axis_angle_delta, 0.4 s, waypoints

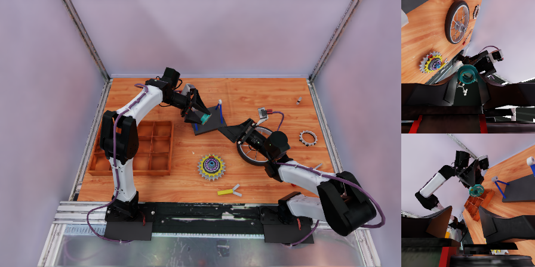R 263 -59 230, 62 77 14, 51 -26 -82, 72. L 334 16 203, -11 -88 -46, 25 -47 85, 54. Camera -181 8 936, 51 3 -86, 2 -100 -2

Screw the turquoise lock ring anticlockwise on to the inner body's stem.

right position: -0.1 0.0 -0.2; rotation: -0.34 0.90 0.28 0.4; gripper: 7.2
left position: -2.1 -1.3 3.4; rotation: -0.88 0.35 -0.32 6.9; gripper: 1.2
